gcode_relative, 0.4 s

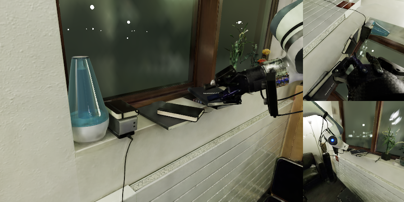R 675 125 98, 73 57 -36, 3 51 86, 44. Camera 317 683 278, 72 -62 -31, -65 -76 0

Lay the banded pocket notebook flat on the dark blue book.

G91 G1 X-12.6 Y-19.4 Z-19.6 A13.5 B-0.1 C-9.2 S43.6
